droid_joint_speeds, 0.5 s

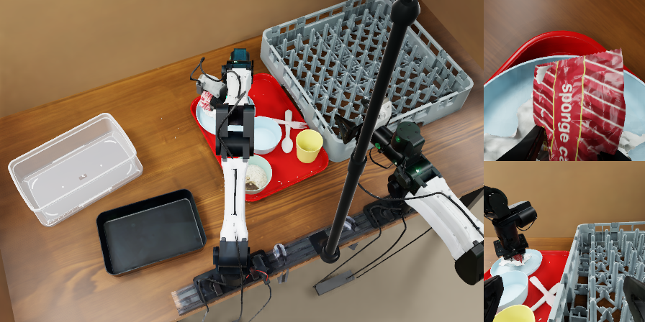R joints 6 0 0 0 -6 6, 239 -203 201, 97 23 -1, 23 -97 -11, 95. L joints -24 149 128 -59 -27 -66, 521 85 31, 35 33 -88, 70 -72 1, 29. Camera -374 388 1282, 47 -20 -86, -41 -91 0

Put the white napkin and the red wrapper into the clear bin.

[0.00, 0.00, 0.00, 0.00, 0.00, 0.00, 0.00, 0.01, -0.32, -0.07, 0.03, -0.01, 0.00, 1.00]
